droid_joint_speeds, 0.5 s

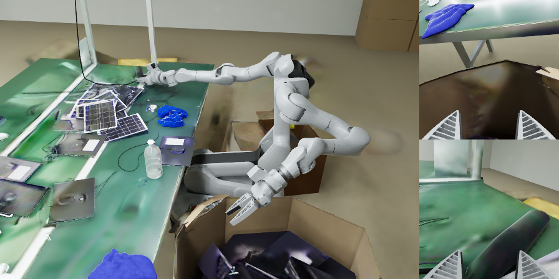R joints -25 -18 -25 -34 36 -18 -35, 882 -507 12, 76 -57 -31, -57 -82 10, 59. L joints 153 1 -89 -150 -47 48 -25, 181 647 22, 71 41 -58, 30 -91 -28, 61. Camera 129 1623 1037, 11 -82 -56, -99 -14 0

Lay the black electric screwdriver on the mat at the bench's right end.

[0.00, 0.00, 0.00, 0.00, 0.00, 0.00, 0.00, 0.61, 0.00, 0.00, 0.00, 0.00, 0.00, 0.00, 0.00, 0.49]
